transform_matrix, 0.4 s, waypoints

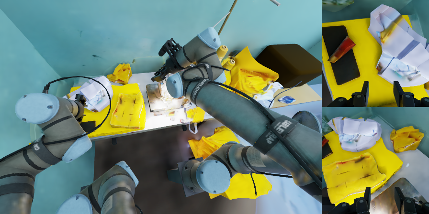R 497 -107 287, 29 54 -79, 82 -57 -9, 42. L 405 267 198, 48 10 -87, 85 -29 43, 43. Camera 69 4 740, 46 -19 -86, -22 -97 10
right matrix: 0.493 0.820 0.290 0.497 0.624 -0.565 0.540 -0.107 0.607 -0.085 -0.790 0.287; gripper: 0.042
left matrix: 0.212 0.853 0.478 0.405 0.950 -0.294 0.103 0.267 0.228 0.432 -0.872 0.198; gripper: 0.043

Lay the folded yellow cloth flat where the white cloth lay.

right matrix: 0.526 0.836 0.159 0.519 0.703 -0.532 0.473 -0.066 0.480 -0.137 -0.867 0.261
left matrix: 0.278 0.868 0.410 0.379 0.935 -0.343 0.090 0.213 0.219 0.358 -0.907 0.186
